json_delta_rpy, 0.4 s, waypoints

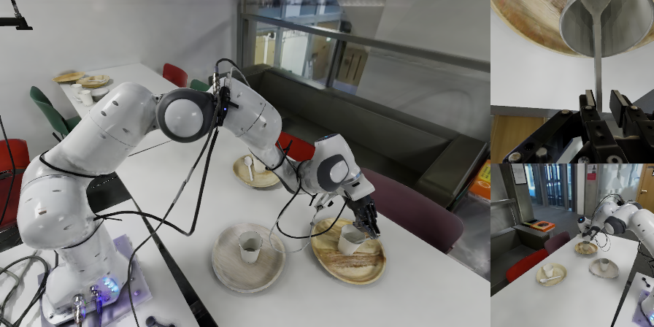R 704 -419 141, 16 -63 -76, 97 25 0, 23. Camera 100 -523 765, 48 61 -63, 80 -60 3

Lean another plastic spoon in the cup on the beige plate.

{"arm": {"position": {"x": -11.5, "y": 59.1, "z": 81.1}, "rotation": {"roll": 1.9, "pitch": -0.5, "yaw": -1.5}, "grip": 0.25}}
